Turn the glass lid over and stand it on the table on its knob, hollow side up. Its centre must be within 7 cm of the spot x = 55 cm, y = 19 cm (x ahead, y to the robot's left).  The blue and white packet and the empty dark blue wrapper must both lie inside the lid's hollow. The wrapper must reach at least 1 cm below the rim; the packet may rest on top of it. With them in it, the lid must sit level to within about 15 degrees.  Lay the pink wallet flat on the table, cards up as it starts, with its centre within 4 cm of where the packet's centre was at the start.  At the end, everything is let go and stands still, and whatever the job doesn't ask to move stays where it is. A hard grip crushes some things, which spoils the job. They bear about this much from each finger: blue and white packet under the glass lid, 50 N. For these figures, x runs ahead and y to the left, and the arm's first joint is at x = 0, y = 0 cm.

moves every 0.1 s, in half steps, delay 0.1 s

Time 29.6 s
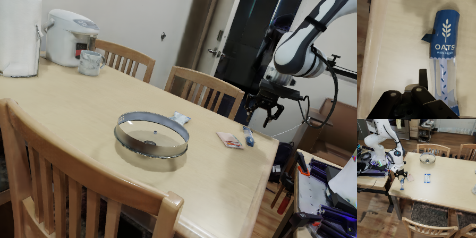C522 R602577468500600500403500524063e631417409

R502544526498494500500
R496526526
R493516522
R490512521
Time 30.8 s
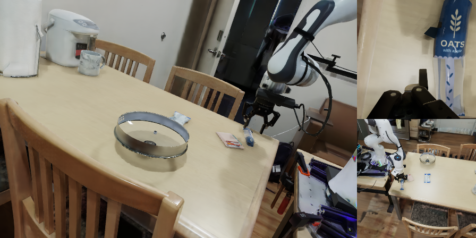C522 R602582472500600500402500521063e628422417

R502496498
R502496498
R502496498
R502496498
R502496498
R502496498
R502496498
R502496498
R502496498
R502496498
R502496498
R502496498
R501498496
R501498496
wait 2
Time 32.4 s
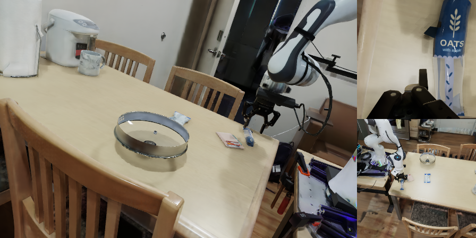C522 R602582471500600500402500521063e628422417

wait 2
R500508502
R500512502
R498516502
R499522504
R499528506500498498500
R497530507
R498534509
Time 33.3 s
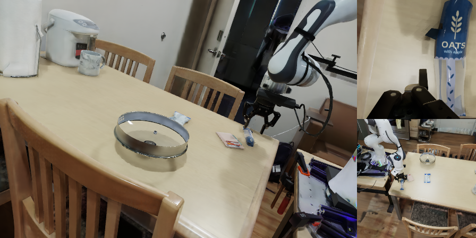C522 R602583471500600499402500522063e628422417

R496534511
R495534513
R493534516
R494536518502496500500
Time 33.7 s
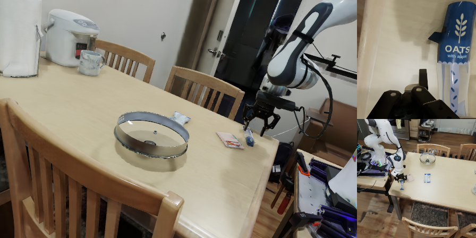C522 R603585470500600499402500522063e627423419

R492534518
R494536518
R492538518
R492536518
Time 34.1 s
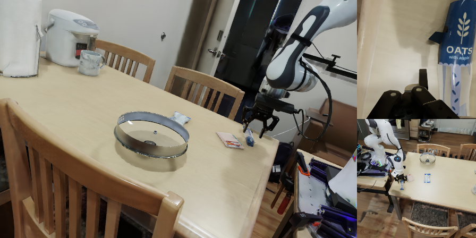C522 R603587471500600500402500521063e626425421

R491534516
R493532516
R493530514
R493530514
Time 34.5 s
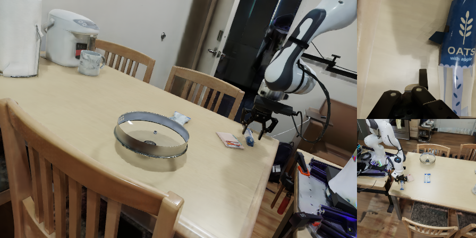C522 R603590471500600500402500521063e625426423

R491530514
R491530512
R491530512
R491530512
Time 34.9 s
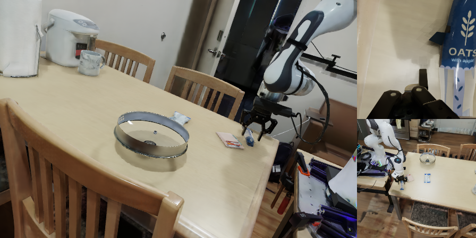C522 R603591472500600500402500521063e624427424

R492530512
R492530512
R492530512
R491532512
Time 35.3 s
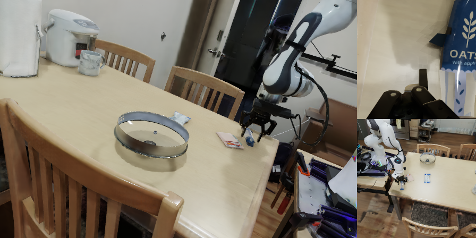C522 R603592472500600500402500521063e623428425

R491532512
R492532512
R500500500500500500500
hold
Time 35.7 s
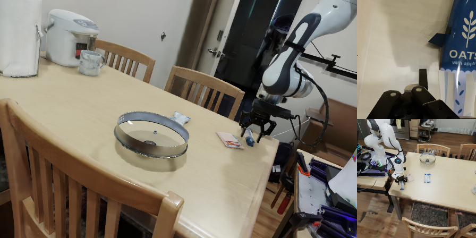C522 R603592472500600501402500521063e623428425

hold
hold
R500496498
R498490498
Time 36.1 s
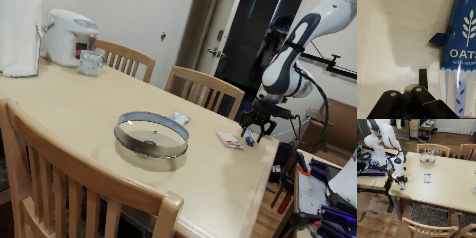C522 R603592472500600501402500521063e623428425

R498490498
R500492498
R499496496500500498460
R501498496498500498460
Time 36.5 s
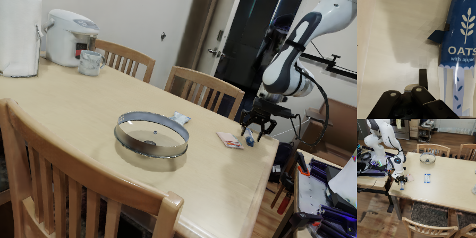C522 R603591472500600501402499521060e624428424

R501500496498500498460
R501500496498500498466
R502500498498498498475
R500500498500498498485
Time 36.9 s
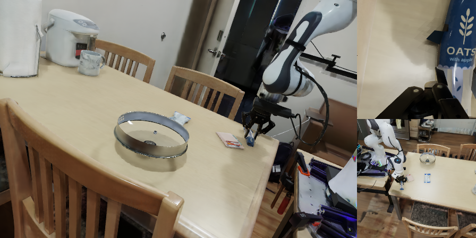C522 R603591472500600501402500521029e624427424

R500500500500500500487
R500500500500500500487
R502500502500500500487
hold
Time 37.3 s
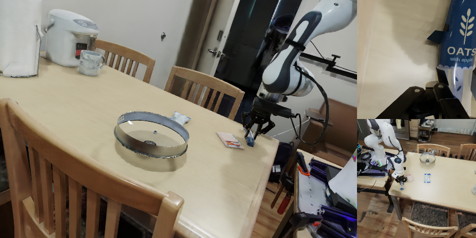C522 R603591472500600501402500521029e624427423

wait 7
R500490500
R500480500
R495452495
R490426490
R467398473500504500490
R447378455500508500490
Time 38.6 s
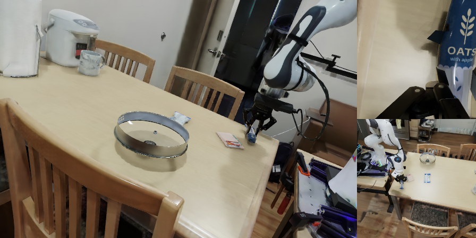C522 R601582472501600500402501521028e627421414

R420374430500512500490
R407378415502516500490
R398400404502518500490
R393422401504522499490
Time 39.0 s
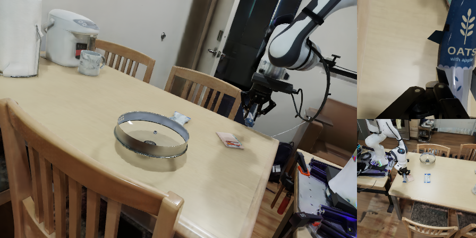C522 R588566462500600499403500526028e631415401

R386454397504522499490
R380476396504524499490
R375494395502524498490
R370502398502526498490
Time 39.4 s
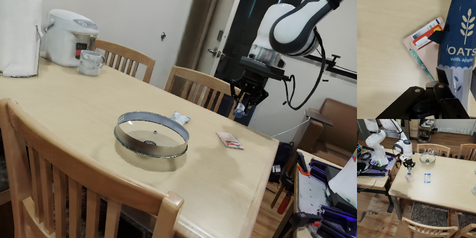C522 R570560445499600500406499535028e634413392

R360504401502526498490
R353508402502526498490
R349514403501526496490
R347518404499526496490
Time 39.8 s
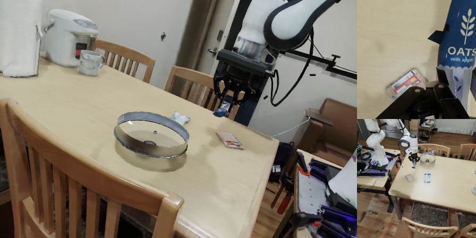C522 R550558428499600500411499545028e628413390

R345520406499526496490
R345522406499526496490
R345524406501526496490
R345526406501526496490
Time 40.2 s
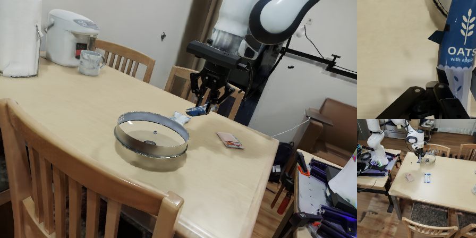C522 R530557413499600500416499554028e618417390

R353534413501524496490
R362544419500520498490
R388554440502516498490
R410562455502512498490
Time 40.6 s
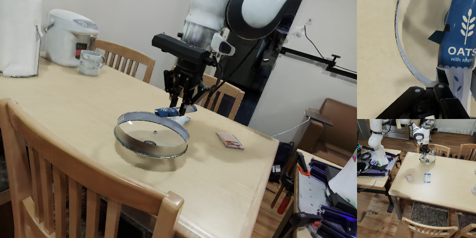C522 R512559399499600499421500561028e607422390

R435558474502510498490
R450550487502508498490
R465536498503506497490
R474526502504506499490
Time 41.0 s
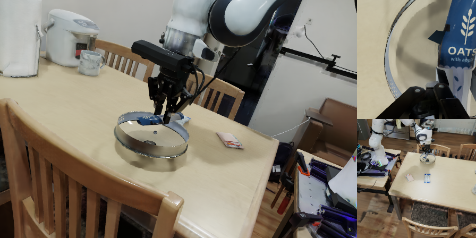C522 R506564395500600498422501563028e600426391

R480520503504506499490
R482518502504504499490
R484518502
R484518500
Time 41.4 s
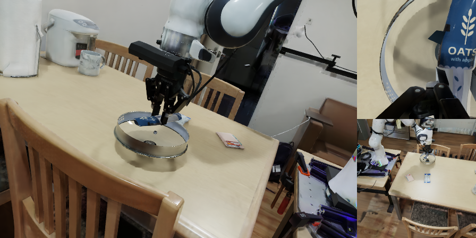C522 R505564395500600499422501563028e599427391

R485518499
R489514498
R494508501
hold
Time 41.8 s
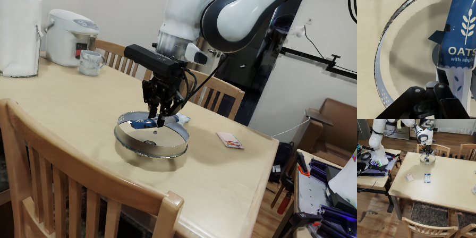C522 R504567395501600500423500564028e597429391

R500496502
R502494500
R504496499
R504496499
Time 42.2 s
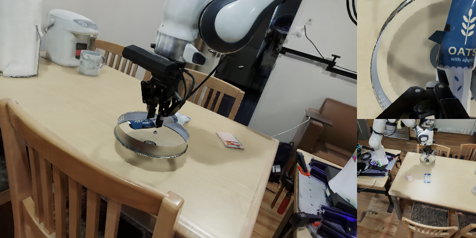C522 R503567396500600500423500564028e596429391

R504496499
R504496499
R504496499
R504496499
R504496499
R504496499
R504496499
R504496499
R504498499
R504500499
R504502499
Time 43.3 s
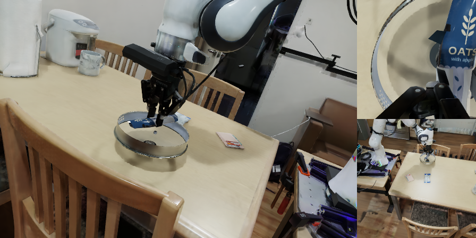C522 R503566396500600500423500564028e597429391

R504502499
hold
hold
hold
hold
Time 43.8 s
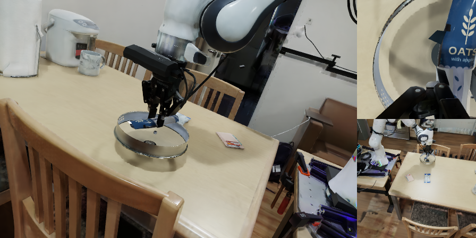C522 R504567395501600500423500564028e597429391

hold
R500506500
R500512500
R500528502
R499542504
R495554505
R491562506
